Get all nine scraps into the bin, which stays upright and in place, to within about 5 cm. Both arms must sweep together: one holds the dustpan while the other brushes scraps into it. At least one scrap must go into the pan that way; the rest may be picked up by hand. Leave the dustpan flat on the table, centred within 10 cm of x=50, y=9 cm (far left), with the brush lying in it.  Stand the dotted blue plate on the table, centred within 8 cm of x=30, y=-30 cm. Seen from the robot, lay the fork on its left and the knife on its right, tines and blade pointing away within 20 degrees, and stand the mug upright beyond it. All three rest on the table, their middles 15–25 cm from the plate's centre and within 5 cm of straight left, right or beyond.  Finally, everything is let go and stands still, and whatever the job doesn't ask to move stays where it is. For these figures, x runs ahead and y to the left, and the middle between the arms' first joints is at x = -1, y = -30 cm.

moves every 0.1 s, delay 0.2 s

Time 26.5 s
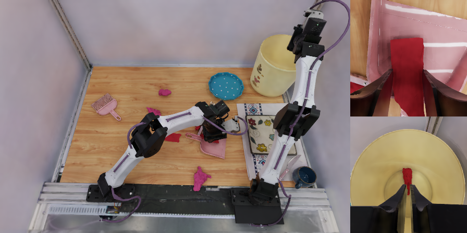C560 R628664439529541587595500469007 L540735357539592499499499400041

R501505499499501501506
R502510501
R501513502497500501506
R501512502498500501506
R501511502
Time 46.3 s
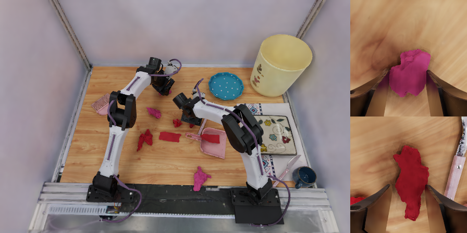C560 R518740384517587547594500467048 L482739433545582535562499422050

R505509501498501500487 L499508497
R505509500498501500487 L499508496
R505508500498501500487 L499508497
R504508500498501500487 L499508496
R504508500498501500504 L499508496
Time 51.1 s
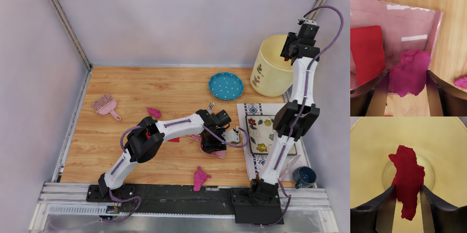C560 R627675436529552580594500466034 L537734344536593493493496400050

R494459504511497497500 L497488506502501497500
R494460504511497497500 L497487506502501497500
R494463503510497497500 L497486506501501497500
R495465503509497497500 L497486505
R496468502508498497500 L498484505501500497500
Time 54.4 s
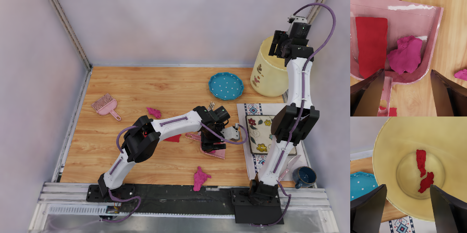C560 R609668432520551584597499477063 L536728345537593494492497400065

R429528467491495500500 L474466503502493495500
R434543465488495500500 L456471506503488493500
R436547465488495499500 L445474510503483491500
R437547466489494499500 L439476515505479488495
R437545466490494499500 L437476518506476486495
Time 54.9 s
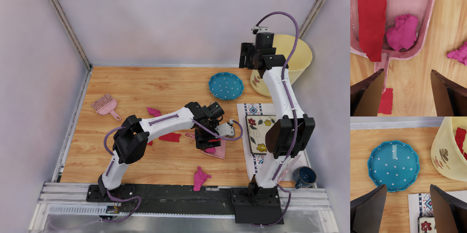C560 R575675418507560580600497493063 L526720344537593495498496400065

R437545466491494499500 L431477520507472485494
R437544467491494499500 L426477522508469485500
R436545467491494499505 L422479522509465485494
R436545467491495499505 L419481522510463486495
R436548467490495499505 L418483521511460488493
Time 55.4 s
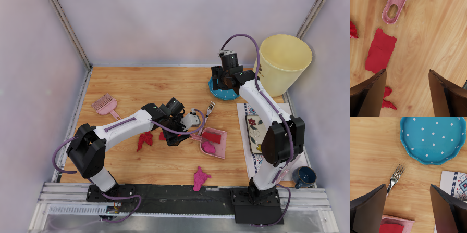C560 R547694403496572570599496510064 L494715349545589512530497405059

R436554466488495498500 L416485521511458489500
R438560468487495497500 L414487521512455491494
R440564467486495496500 L410489522512453493500
R447559469487496496500 L408490521512451495494
R452553472488496496500 L407491521512450497500
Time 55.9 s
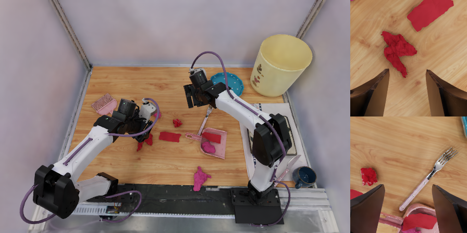C560 R519708389486579560597498525069 L459710354541580544575498433050

R460542479491498497500 L412492519511452499494
R463533484492498498500 L416493518511455500500
R475521491495500499500 L427492517511461501500
R486512497497501500500 L434492517511465501500
R496509499497502499500 L447491515510472502500
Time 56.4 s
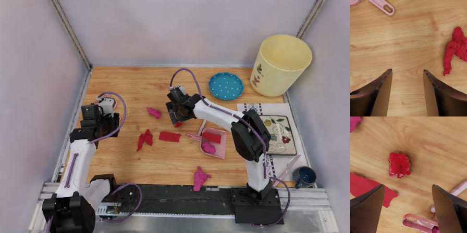C560 R501724379484586548594498534069 L425709359509574567599499488043

R498508501497503499500 L454492515509476503500
R498507500498502499500 L469493512507484503500
R498507501498502499500 L480494510506489503500
R500508500498502498500 L488494508505493503500
R501507500498502498500 L490495507505495503500
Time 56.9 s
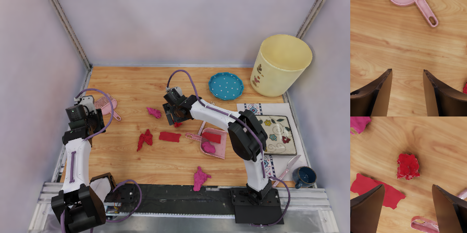C560 R499725378483586548594500534069 L410708362490570571599498516043

R502505498 L491496506504496503500
R503502498 L492496506504496503500
R503499499 L493496505503496502500
R502499500 L494496504503497502500
R501498500 L497498502
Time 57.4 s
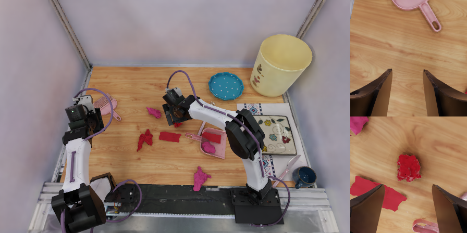C560 R499727378485587546595500532069 L408707363486568572598499520043

R501498501
R501498501
R500498501
R500498501
R500498501
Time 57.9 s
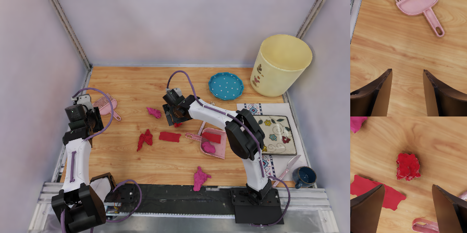C560 R499727378485588546595499532069 L406707364483566573597500523043

R500498501
R500498501
hold
R498507504
R497516508
R495524512
R493532515
R494532512
R495527510
R497518508
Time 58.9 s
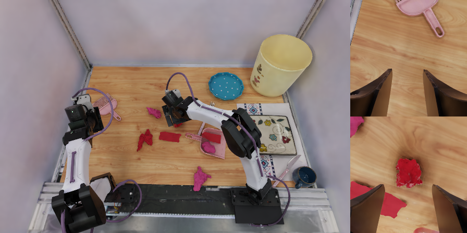C560 R498732379486588546595498532069 L406706364483566573597500523043

R498516506
R501519504
R504523501
R506526499498498498494
R507527498498498498494
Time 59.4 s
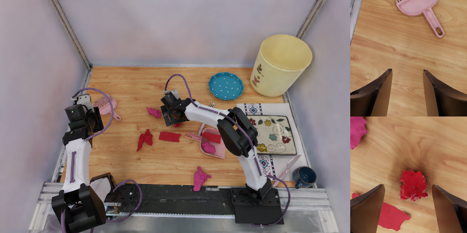C560 R495736382484586548595500532069 L406706364483566573597500523043

R507524498498499498487
R506520499498499499487
R506517499498499499487
R506516499498499499487
R506516498498499499487
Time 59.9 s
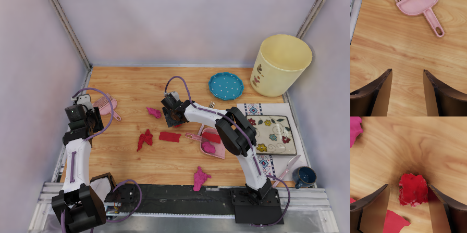C560 R495739382484586548595500533055 L406706364483566573597500523043

R507516498498499498487
R506515498498499498487
R504510499498499499487
R504509498498500499487
R505509497497500499494
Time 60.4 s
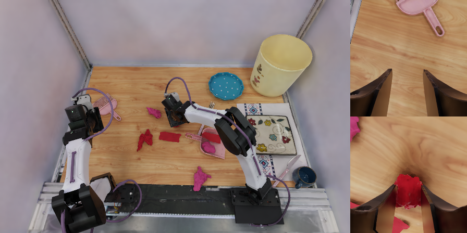C560 R496740382484586548594500533034 L406707364483566573597500523043

R505509496497500499494
R505509496497500499494
R504509496497500499504
R505509496497500498500
R505509496497500498500
R505509496497500498500
R505509496497500498500
R505509496497500498500
R505509496497500498500
R505509496497500499500
R505509496497501499500
R505509495497501498500
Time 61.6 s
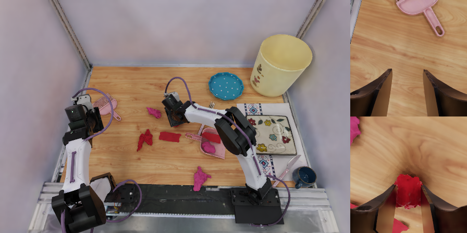C560 R496740382483586548594500534034 L406707364483566573597500523043

R505509495497501498500
R505509495497501498500
R505491494497501498500
R506473494497501498500
R514451497498502498500
R521429501500503499500
R535412514506506502500
R545397527513507505500
R555394535518509506500
R562401538519509505500
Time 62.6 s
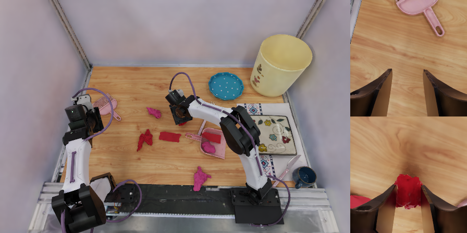C560 R505733383490589545595496530034 L406707364483566573597500523043

R565412535518509503500
R566420533517509501500
R565420532517509500500
R564416533519509501500
R563408535521509502500
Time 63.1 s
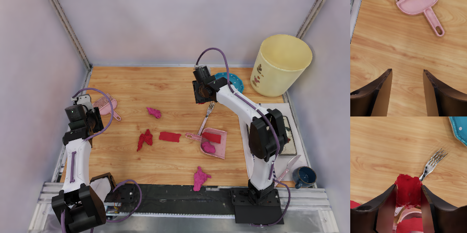C560 R530707397493580559599497515034 L406707364483566573597500523043

R563403535522509502500
R563401533522509502500
R561403531521508502500
R561411529520507502500
R562420529518507501500
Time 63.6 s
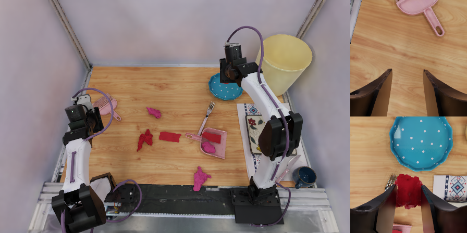C560 R555688411504570571600496499034 L406707364483566573597500523043

R567440531515507501500
R570456531513507500500
R573472529511506500500
R573478528511506499500
R568478528512504499500
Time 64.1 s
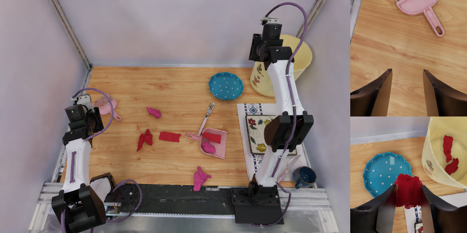C560 R589666425516555582598498481034 L406707364483566573597500523043

R562475530514504498500
R551471528515502498500
R543468526516501497500
R530466521515500497500
R522463518514500497500
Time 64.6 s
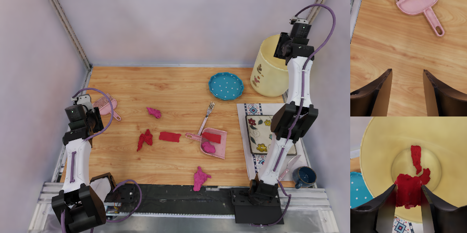C560 R619673434526554580595499469034 L406707364483566573597500523043

R509461513513499497500
R499460508511498497500
R493465501509497498500
R492464501509497498500
R492466500508497498500
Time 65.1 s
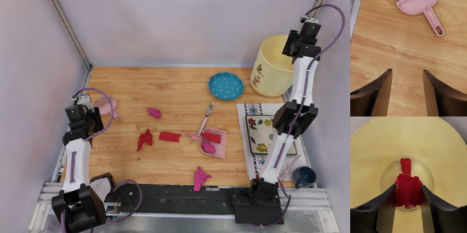C560 R629673439529549582594500467034 L406707364483566573597500523043

R493467500508498498500
R493467500508498498500
R494470500507499498500
R495474499506499498500
R496478499505499498500
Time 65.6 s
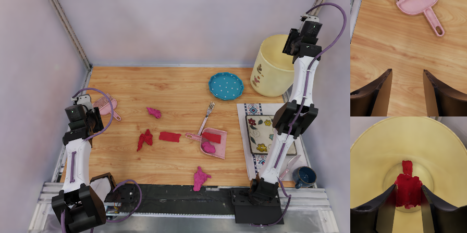C560 R628671440528547583595500468034 L406707364483566573597500523043

R497486498503499499500
R498491499
R499496499
hold
R500503500
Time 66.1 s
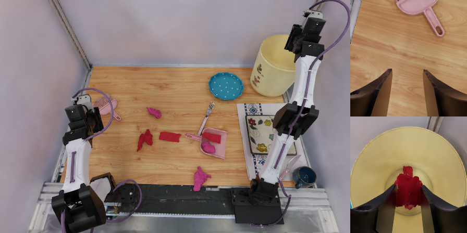C560 R628665439528543586595500469034 L406707364483566573597500523043

R500503500
R500503500
R500503500
R500503500
R500503500
R500503500
R500503500
R500503500
R500502500499501500530
R500502500499501500530
R481502497498499500524
R461502493497497500500
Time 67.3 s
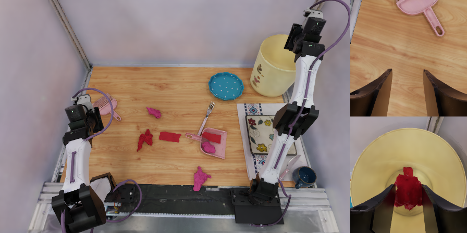C560 R628664439528542586595500469050 L406707364483566573597500523043

R434503488496494501500
R415497486497493500500
R410495485498492500500
R412500484498492500500
R419516481496490499500
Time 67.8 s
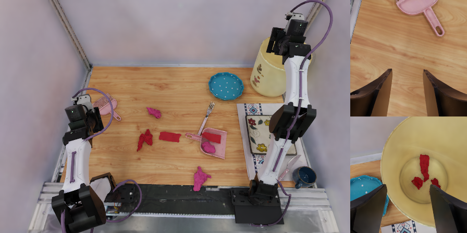C560 R611667436521549585597499477063 L406707364483566573597500523043

R424530479494489499500
R427540478493485498500
R427541479494483497500
R426542478494480496500
R424541478495478496500
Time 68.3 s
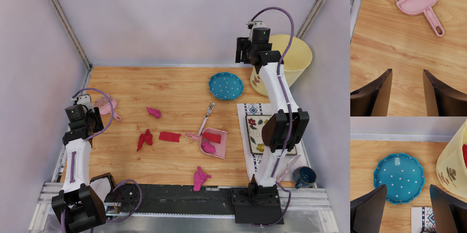C560 R571673427502555584600497500063 L406707364483566573597500523043

R422541477495476496500
R421542477495475497500
R421543476494475497505
R420544476494475497505
R420550476493475496505
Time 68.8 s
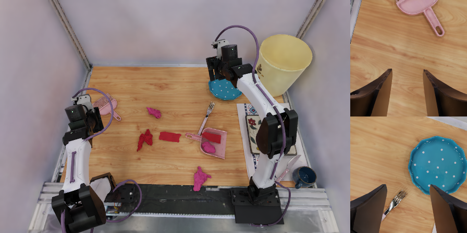C560 R541688417481562576595494529063 L406707364483566573597500523043

R419561475490474495500
R420570474488474494500
R421571473488474493500
R421561475490475495500
R421550476492475496500
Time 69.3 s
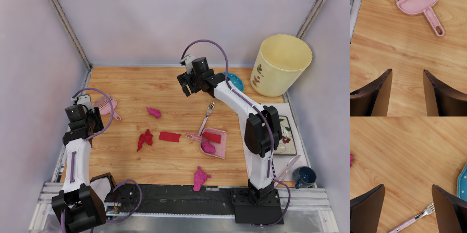C560 R509703407460568561580494559069 L406707364483566573597500523043

R428545476492477496500
R436546475491478495500
R451546476490482494500
R461544477490484493500
R479537482491490494500
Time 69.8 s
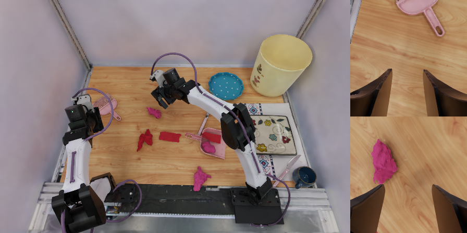C560 R479716400446572544559496580069 L406707364483566573597500523043

R492528487492494494500
R502523490493497495500
R503519493495498496500
R503520494495499496500
R503521494495499496500
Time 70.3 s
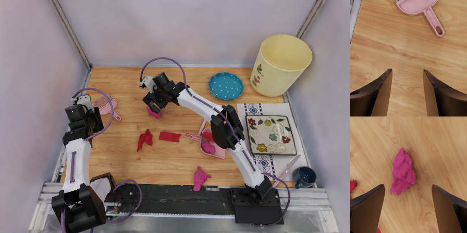C560 R470721396443575535550498586069 L406707364483566573597500523043

R504520495495499496500
R503517496496500497500
R502508498
hold
R499494502
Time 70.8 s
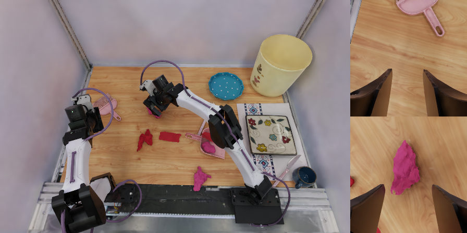C560 R471727395446578530549500587069 L406707364483566573597500523043

R498494501
R498494501
R498494501
R499495502
R499495502
R499495502
R499495501
R499495501
R493503501501492501500
R488510501501485501500
R483520502501485501500
R485540499498488498500
R494553494495493495500
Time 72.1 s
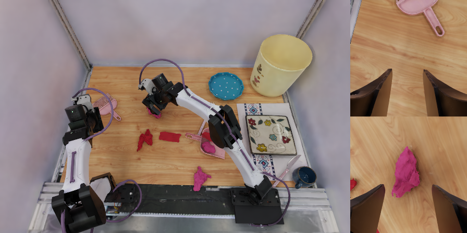C560 R468724396441575530544499590069 L406707364483566573597500523043

R500551494495496495500
R502538495497497496500
R502528496498497498500
R502528496498498498500
R503532495498498497500
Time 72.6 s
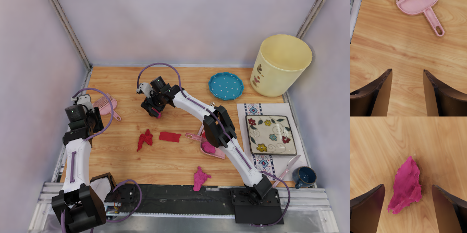C560 R466733397440576525539500592069 L406707364483566573597500523043

R504533495497498497494
R504534495497498497494
R504532495497499497487
R504532494497499496487
R505531494497499496487
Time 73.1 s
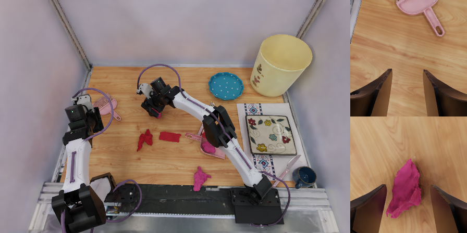C560 R465734397439575526538499592064 L406707364483566573597500523043

R505529494497499496487
R505529494497499496487
R506529494496499496487
R505526494497499496487
R504520495497499497487
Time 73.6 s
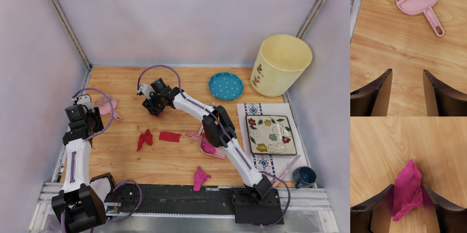C560 R465736397439575526538499592039 L406707364483566573597500523043

R505514495497499497487
R505514494497499497487
R505514494497500497494
R505514494497500497494
R506513494496500496494
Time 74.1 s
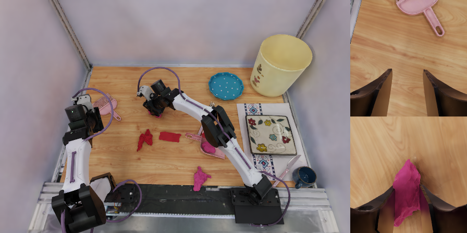C560 R465738397439575525537499593032 L406707364483566573597500523043

R506513494496500496504
R506513494496500496500
R506513494496500496500
R506513494496500496500
R506513494496501496500
R506512494496501496500
R506512494496501496500
R506512494496501496500
R506512494496501496500
R506512494496501496500
R506512494496501496500
R506512494496501496500
R509495491496501496500
R513477488496501496500
R517457485496501497500
R521437482497501497500
R535419489499506499500
R543402500504511503500
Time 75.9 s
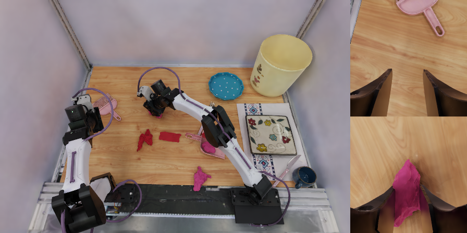C560 R467738395441577523537500593032 L406707364483566573597500523043

R554391518511519508500
R565385535517526512500
R574391546520531513500
R575398551521533513500
R572403552522533513500
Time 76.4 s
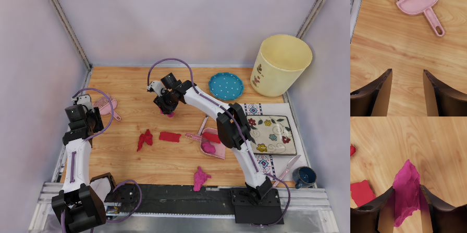C560 R482724390448582522544504590032 L406707364483566573597500523043

R571406549522533513500
R573405546522533512500
R575403544523533512500
R577400544524533511500
R579400541524533511500
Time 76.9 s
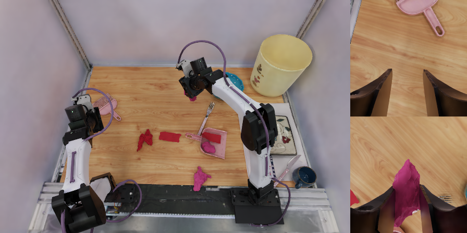C560 R514703405459576551576496565032 L406707364483566573597500523043

R580400540524533510500
R581395539525533510500
R582391537526533510500
R584391533525533509500
R587400529523533508500
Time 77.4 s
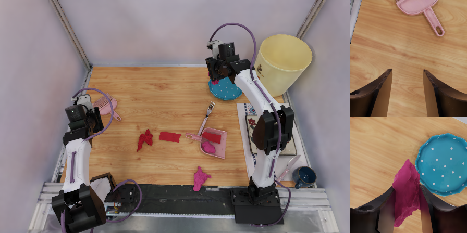C560 R543687419479566572594494534032 L406707364483566573597500523043

R589411527521532507500
R593435525517529505500
R596454522513527504500
R598468517511523503500
R596472514512519502500
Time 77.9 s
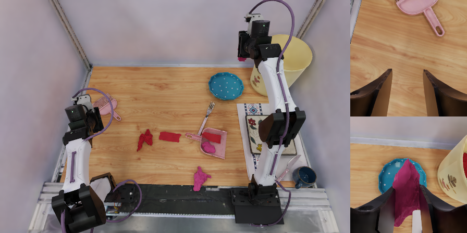C560 R574665431503552585600497499032 L406707364483566573597500523043

R588472510513515501500
R579469511515512500500
R566462514517509499500
R557457516518507498500
R546453514518505496500
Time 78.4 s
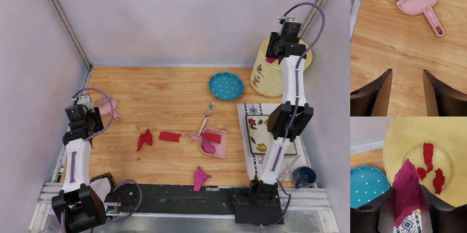C560 R610674435521556580597499476031 L406707364483566573597500523043

R540452511517504496500
R526451505516503496500
R515447503515501496500
R507449500514501496500
R504448500514501495500
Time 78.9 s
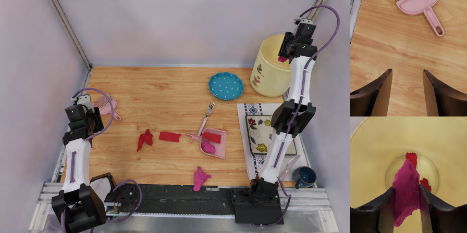C560 R625677440525554581595500470031 L406707364483566573597500523043

R505450499513501495500
R505451499513501496500
R505452499513501496500
R505454499512501496500
R504461497510501497500
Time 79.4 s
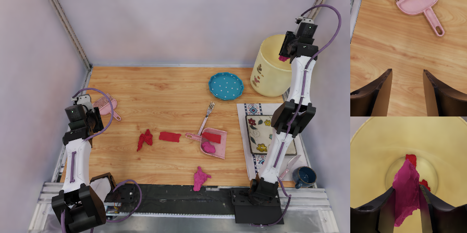C560 R626675440525552582595500470031 L406707364483566573597500523043

R503469496507501498500
R501483497504501499500
R500497499
R499510501
R499516502496500501500
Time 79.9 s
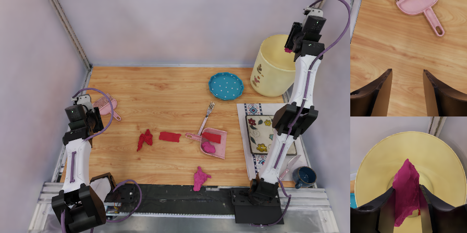C560 R627661440528540587595500470031 L406707364483566573597500523043

R499517501496500501500
R499516501496500501500
R500515501496500501500
R499505501
R499502501
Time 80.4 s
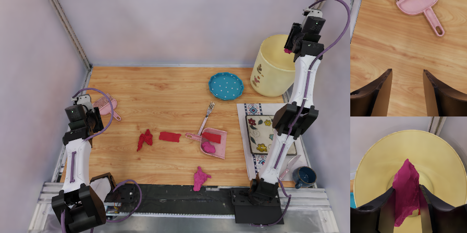C560 R627663440528541587595500470031 L406707364483566573597500523043

R500502500
R500504501
R500508501
R500508501
R500506502
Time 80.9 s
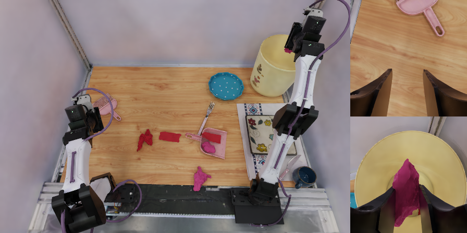C560 R627662439528541587595500470031 L406707364483566573597500523043

R500505502
R500504501
R499502500
R499498499
R499498499
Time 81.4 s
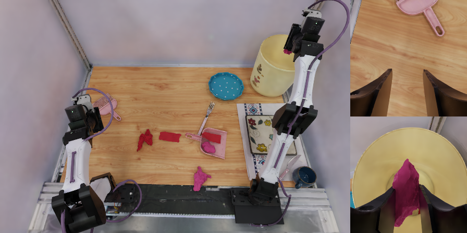C560 R627665440527543586595500470031 L406707364483566573597500523043

R500498499501500500530
R500497499501500500530
R488496493500499500524
R474488486500498500500
R451487474498496500500
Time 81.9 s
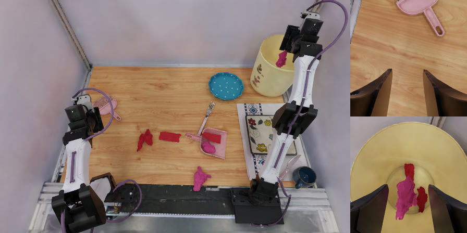C560 R627668440527546585595500469059 L406707364483566573597500523043

R432478466499494500500
R418477461499490499500
R416481459500489499500
R422496458498486499500
R427513458495483498500
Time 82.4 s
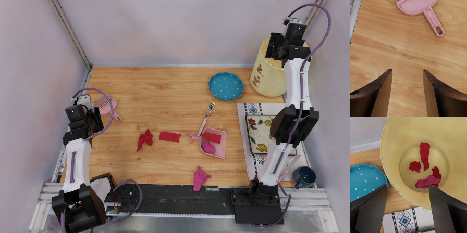C560 R609670430521554582597498477060 L406707364483566573597500523043

R430526459493478496500
R431532460493473495500
R429535460494469494506
R427534460495466495506
R426533460495464495507
